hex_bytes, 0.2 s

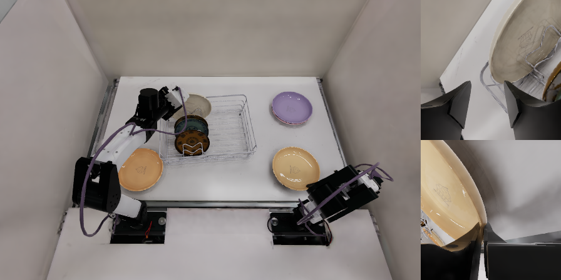R 407 904 304, -30 81 50, 45 59 -67, 4. L -176 737 605, 33 42 85, 63 57 -53, 45. Camera 940, 0 87 50, 100 0 0

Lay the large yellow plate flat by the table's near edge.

8058228267EF7DB803FFF80D7F685980B8058037AE
